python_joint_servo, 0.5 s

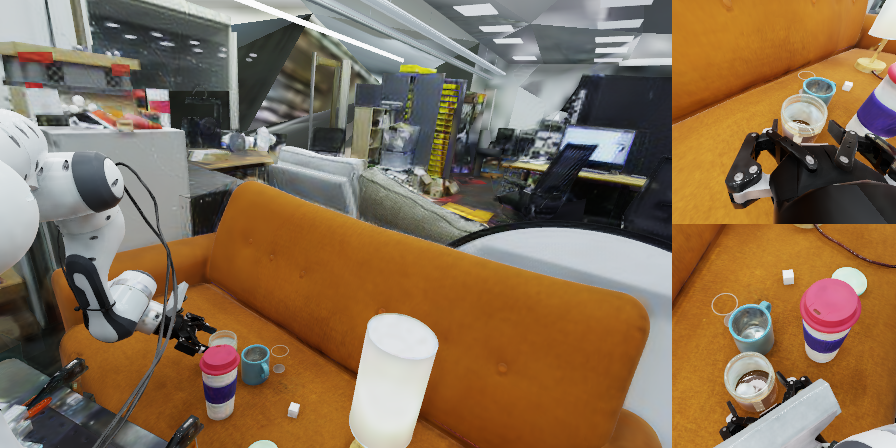R joints 42 86 -8 -74 -68 126 -28, 575 179 87, 50 -69 -52, -80 -60 2, 87. Camera -60 -426 791, 88 34 -34, 38 -92 8
arm.servo_j([0.734, 1.504, -0.140, -1.294, -1.188, 2.196, -0.492])
arm.gripper.move(0.087)

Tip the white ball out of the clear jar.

arm.servo_j([0.698, 1.547, -0.153, -1.251, -1.192, 2.225, -0.507])
